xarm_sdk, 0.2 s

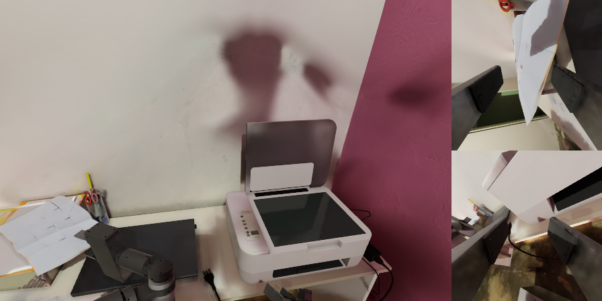R 484 -135 83, 81 48 -34, 20 -77 -61, 51. L 604 422 119, 41 90 -18, -7 -16 -98, 61. Base. Camera 142 0 656, 90 0 -43, 0 -100 1
right.set_servo_cartesian([483.8, -135.0, 83.4, -119.6, -45.8, -37.2])
right.set_gripper_position(503)
left.set_servo_cartesian([604.3, 422.3, 118.8, -100.1, -0.1, -24.4])
left.set_gripper_position(607)
base.move(0.0, 0.0, 0.0)

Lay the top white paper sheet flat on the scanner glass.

right.set_servo_cartesian([483.8, -135.1, 83.3, -119.5, -45.8, -37.3])
right.set_gripper_position(505)
left.set_servo_cartesian([609.1, 436.3, 116.2, -100.2, -0.1, -24.1])
left.set_gripper_position(609)
